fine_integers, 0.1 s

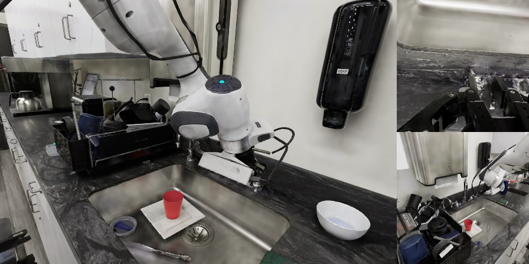R 724 -169 90, 53 7 -84, -9 100 2, 26. Camera 206 -458 399, 69 67 -28, 71 -71 4
72411,-16850,8977,-1101,25722,597,2642

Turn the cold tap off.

74538,-20559,9200,-3098,25367,1010,2624
